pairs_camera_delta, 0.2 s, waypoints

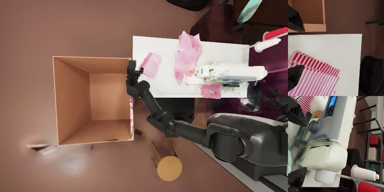R 988 -56 870, -39 -78 50, 92 -37 14, 92. L -64 -249 890, 11 -64 76, 99 14 -2, 75. Camera 965, 13 4 -99

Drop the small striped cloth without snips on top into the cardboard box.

L: position x=+23 y=-19 z=+10 rotation rx=-1.9 ry=-7.0 rz=+11.6 grip=-21
